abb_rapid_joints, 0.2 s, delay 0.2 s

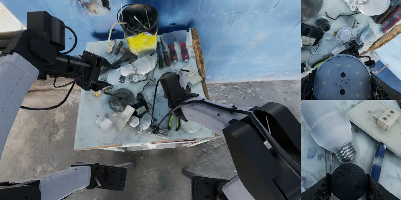R joints 34 109 54 3 28 31, 404 -60 33, 71 -10 -70, -13 -99 1, 38. L joints 8 86 82 -68 33 -62, 327 185 228, 33 -50 -80, 81 -29 52, 53. Camera 96 9 613, 37 8 -92, 10 -99 -5
T_ROB_R: MoveAbsJ [33.7,109.4,53.9,3.3,27.9,30.8], vmax, fine, tool0;
T_ROB_R: g_MoveTo 37.8;
T_ROB_L: MoveAbsJ [8.4,85.7,81.7,-67.5,33.0,-61.9], vmax, fine, tool0;
T_ROB_L: g_MoveTo 53.4;

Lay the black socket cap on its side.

T_ROB_R: MoveAbsJ [31.7,104.5,67.6,-27.8,19.7,37.1], vmax, fine, tool0;
T_ROB_R: g_MoveTo 36.0;
T_ROB_L: g_MoveTo 42.9;
